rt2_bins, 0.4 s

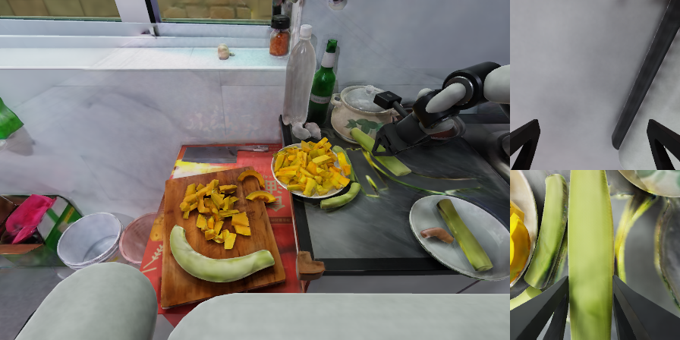R 545 -257 89, 38 18 -91, 41 -91 -1, 34. L 61 380 -385, 0 0 -100, 25 -97 0, 89. Base. Camera 64 61 508, 70 0 -71, 0 -100 0

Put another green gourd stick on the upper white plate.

0 90 97 134 125 130 110 192 128 128 128 128 128 128 3 128 128 128
